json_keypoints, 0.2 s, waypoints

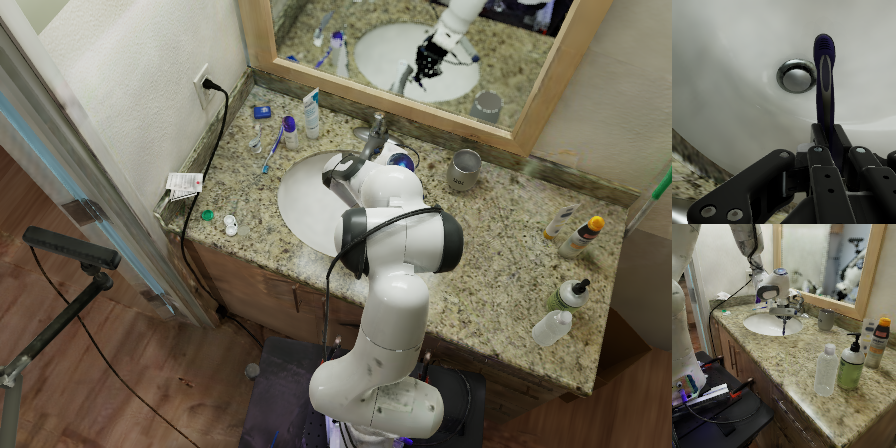R 636 96 -7, 36 22 -91, -53 85 0, 11. Camera -188 40 1371, 44 8 -89, 18 -98 0
{"arm": {"points": [593.2, 69.5, 101.8, 644.4, 83.4, -6.9, 628.0, 109.4, -7.0]}}

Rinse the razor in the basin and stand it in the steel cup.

{"arm": {"points": [599.0, 69.6, 98.6, 647.2, 88.2, -10.1, 636.5, 105.1, -10.1]}}
